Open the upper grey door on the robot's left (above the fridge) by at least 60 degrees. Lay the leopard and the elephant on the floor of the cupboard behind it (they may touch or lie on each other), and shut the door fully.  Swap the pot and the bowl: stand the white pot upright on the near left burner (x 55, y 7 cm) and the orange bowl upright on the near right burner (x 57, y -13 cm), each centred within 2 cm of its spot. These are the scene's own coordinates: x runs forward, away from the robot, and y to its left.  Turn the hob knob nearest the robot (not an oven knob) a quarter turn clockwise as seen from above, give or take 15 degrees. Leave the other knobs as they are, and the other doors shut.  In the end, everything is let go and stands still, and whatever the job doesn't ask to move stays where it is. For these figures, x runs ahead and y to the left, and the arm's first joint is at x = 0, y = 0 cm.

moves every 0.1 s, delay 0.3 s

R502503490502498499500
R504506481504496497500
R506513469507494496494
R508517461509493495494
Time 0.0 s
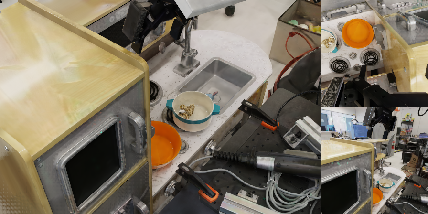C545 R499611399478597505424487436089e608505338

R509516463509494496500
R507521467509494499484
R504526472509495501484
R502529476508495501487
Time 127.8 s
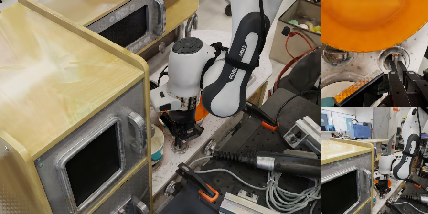C545 R516724435499600499585500447009e568563416

R501499499501560498491
R501499499501557498491
R501499499500550498491
R501499499500545499491
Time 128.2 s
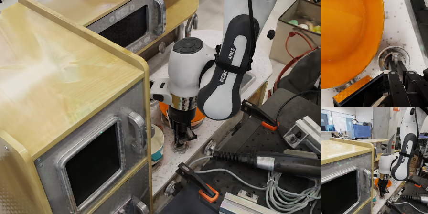C545 R515724435499600499538500408009e563561412

R501499498500530499491
R501499498500517499491
R501499498500509499491
R501499498500505499491
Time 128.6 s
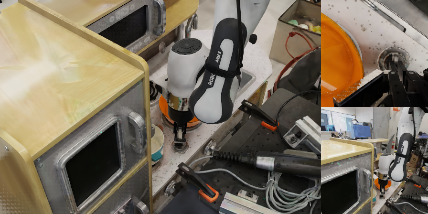C545 R515724435499600500489500401009e558560409

R501499498500503499491
R501499498
R501499498
R501499498
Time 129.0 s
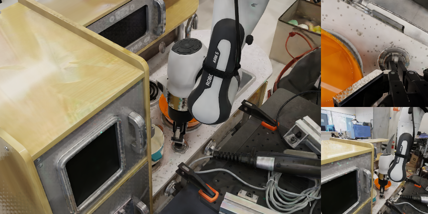C545 R516724435499600500480500402009e557560408

R501499498500502499514
R501499498500502499509
R501499498500502499509
R501499498
R501498498
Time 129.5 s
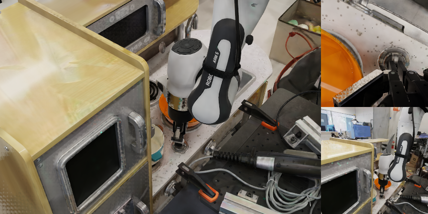C545 R515724435499600500480499402014e557560408

R501498498
R502497499
R503497500
R503497500
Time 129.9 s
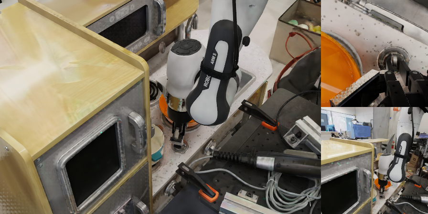C545 R515724435500600500478500403018e556560408

R503497500
R502485499
R502473499
R502454499
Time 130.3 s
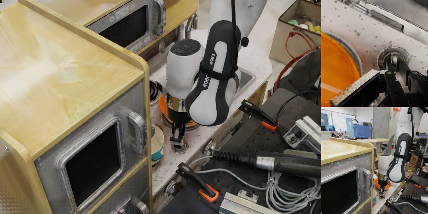C545 R515724435500600500477500403018e556560407

R503438497
R504437496
R506442494
R508461494
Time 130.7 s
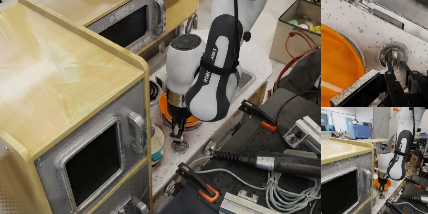C545 R515718436499600501477501403018e557556406

R508478493
R507491493
R504497494
R503498495
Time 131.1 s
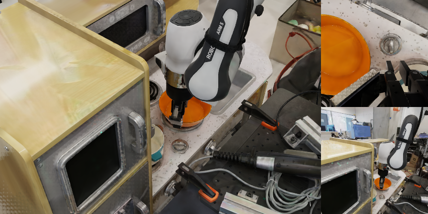C545 R514704436499600501477501403018e562544403

R501497498
R500497500
R500497501
R500498501
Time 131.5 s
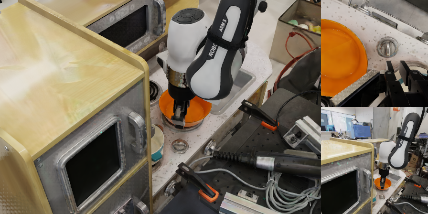C545 R516703434500600500478500403018e563542402

hold
hold
hold
hold
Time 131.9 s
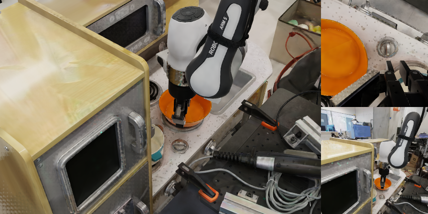C545 R516702435500600500478500402018e564542402

hold
hold
hold
hold
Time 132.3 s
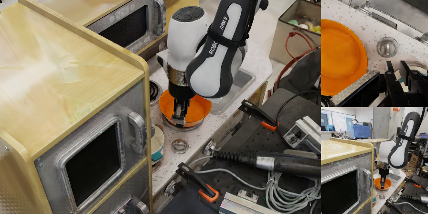C545 R516702435500600499478500402018e564541402

hold
hold
hold
hold
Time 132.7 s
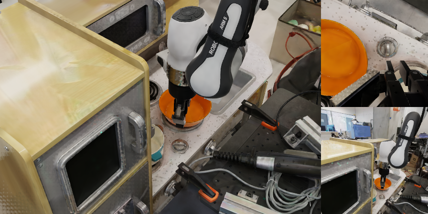C545 R516702435500600499478500402018e564541402

hold
hold
hold
hold
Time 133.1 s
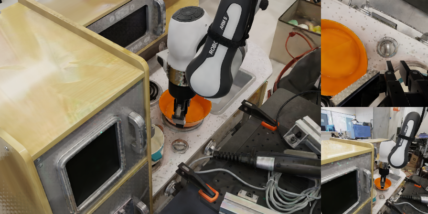C545 R516702435500600499478500402018e564541402

done
